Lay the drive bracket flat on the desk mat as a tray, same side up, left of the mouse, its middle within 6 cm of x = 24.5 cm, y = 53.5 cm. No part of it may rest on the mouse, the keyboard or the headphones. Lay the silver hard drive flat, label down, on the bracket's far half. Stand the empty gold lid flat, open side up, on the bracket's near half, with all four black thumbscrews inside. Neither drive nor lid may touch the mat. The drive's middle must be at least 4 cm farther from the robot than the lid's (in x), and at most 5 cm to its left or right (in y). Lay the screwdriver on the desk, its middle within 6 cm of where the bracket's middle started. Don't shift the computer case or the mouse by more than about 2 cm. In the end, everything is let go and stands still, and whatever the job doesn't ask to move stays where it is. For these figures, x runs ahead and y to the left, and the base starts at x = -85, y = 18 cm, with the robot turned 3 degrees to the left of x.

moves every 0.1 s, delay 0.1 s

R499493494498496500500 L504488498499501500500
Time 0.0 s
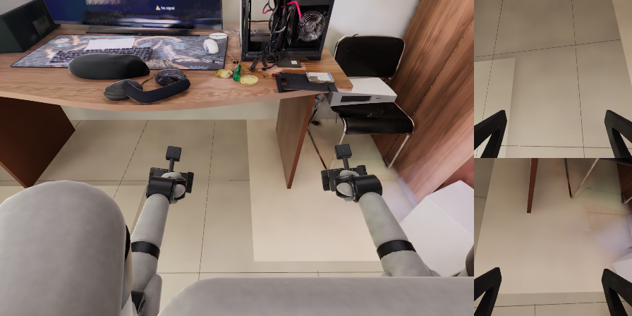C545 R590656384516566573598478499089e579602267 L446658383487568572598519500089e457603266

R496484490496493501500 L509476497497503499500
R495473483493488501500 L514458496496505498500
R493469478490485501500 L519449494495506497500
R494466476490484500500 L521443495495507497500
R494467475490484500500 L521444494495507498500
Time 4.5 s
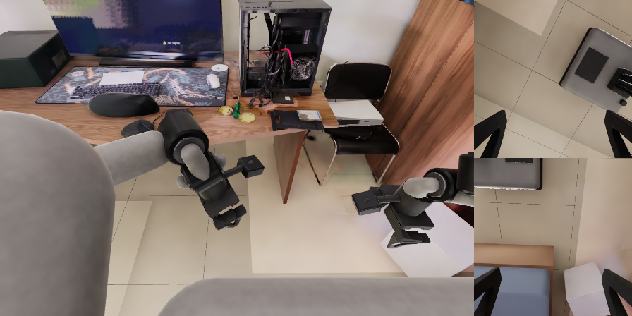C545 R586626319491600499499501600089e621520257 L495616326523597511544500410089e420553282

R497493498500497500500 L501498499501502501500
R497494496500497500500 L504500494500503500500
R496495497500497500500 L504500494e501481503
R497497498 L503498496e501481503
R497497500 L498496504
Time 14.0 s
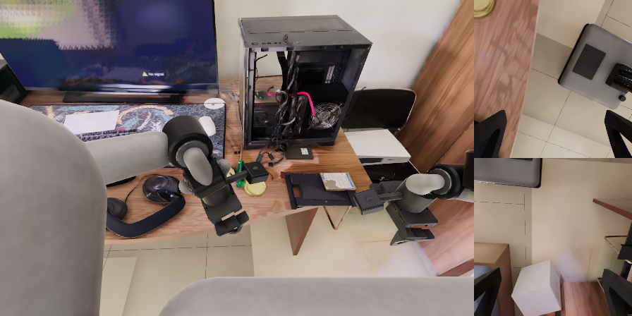C545 R581624319492600499492500600089e617519257 L492618323522597510542500409089e417548282

B519503499
B519503499
B519503499
B519503499
B519503499
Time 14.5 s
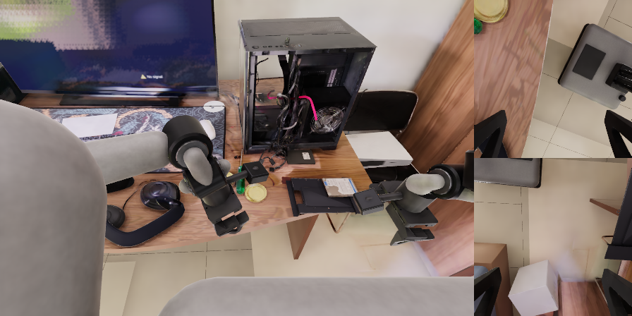C545 R582625324492600499492500600089e618520261 L493619328522597510542500409089e418548287

B520503499
B520503499
B520503499
B519503499
B519503499
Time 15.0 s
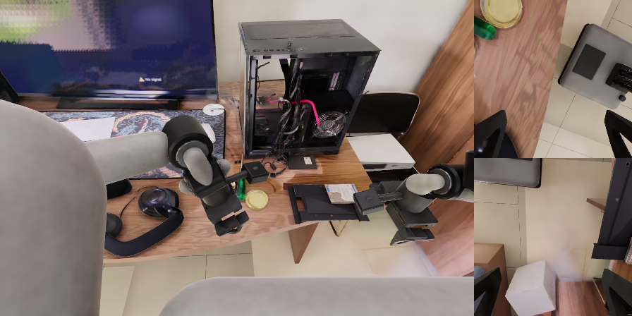C546 R585625316492600499491500600089e622521254 L496619319522597510543500410089e421549278

B519503499
B519503499
B519503499
B519503499
B519503499
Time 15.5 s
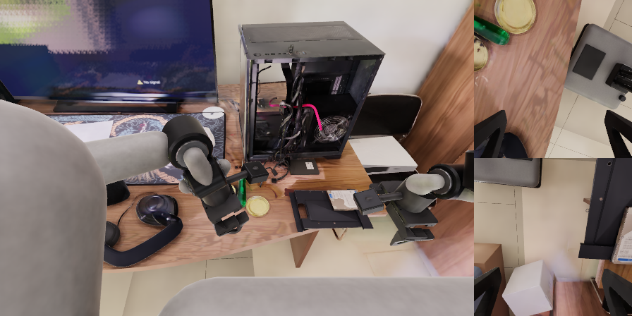C545 R584624317492600499493500600089e619519254 L495617322522597510541500409089e420547282

B519503499
B520503499
B520503499
B520503499
B519503499
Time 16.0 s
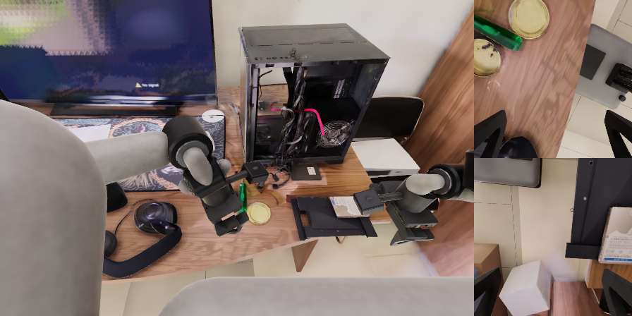C545 R582620313492600499493500600089e618516250 L493614318522597510541500409089e418544278

B519503499
B519503499
B519503499
B519503499
B519503499
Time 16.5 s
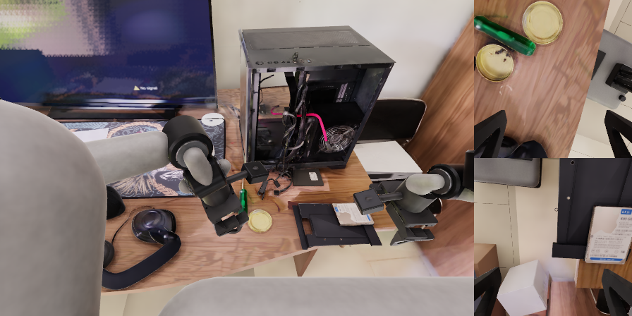C546 R587623318492600499490500600089e624518256 L498617320522597510544500410089e424546278

B519503499
B520503499
B520503499
B520503499
B519503499
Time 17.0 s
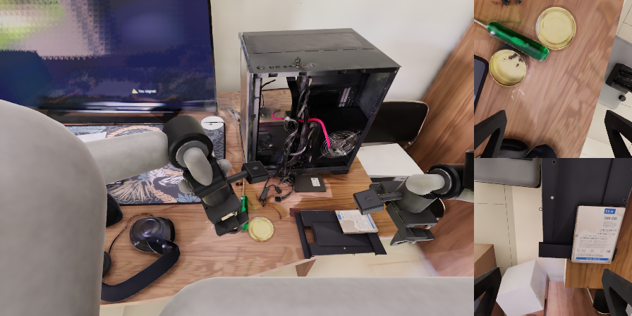C545 R584624318492600499492500600089e620519255 L495617321522597510542500409089e420547280

B519503499
B519503499
B519503499
B519503499
B519503499
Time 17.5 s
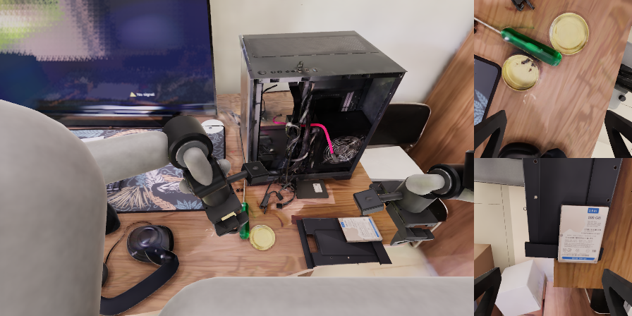C545 R584623321492600499492500600089e620518258 L496616325522597510542500409089e420546284

B519503500
B519503499
B515502499
B510502500
B505501500
